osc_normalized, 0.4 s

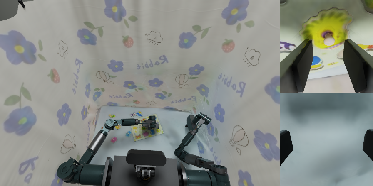R 422 -405 77, -4 5 -100, -100 0 4, 80. L 493 -46 32, 48 6 -88, 8 99 11, 34. Camera -71 21 1251, 62 3 -79, 5 -100 0

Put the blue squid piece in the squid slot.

[0.000, 0.000, 0.000, 0.000, 0.000, 0.000, -1.00, -0.015, 0.019, 0.145, 0.000, 0.000, 0.000, 0.15]
